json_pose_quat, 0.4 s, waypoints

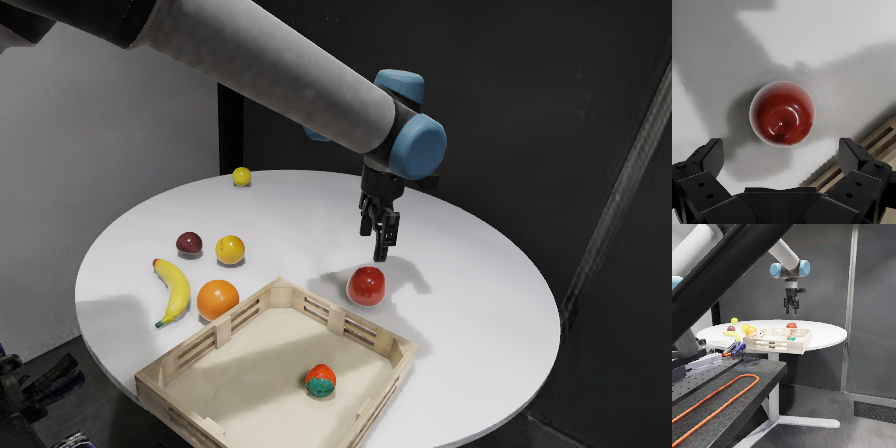R 734 -156 125, -1 0 -100, -67 -74 0, 85. Camera 107 -471 528, 75 47 -47, 58 -81 11
{"arm": {"position": [0.734, -0.156, 0.125], "rotation": [0.000, -0.934, 0.357, 0.004], "gripper": 0.085}}

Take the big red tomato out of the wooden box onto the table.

{"arm": {"position": [0.736, -0.158, 0.131], "rotation": [0.000, -0.934, 0.356, 0.000]}}
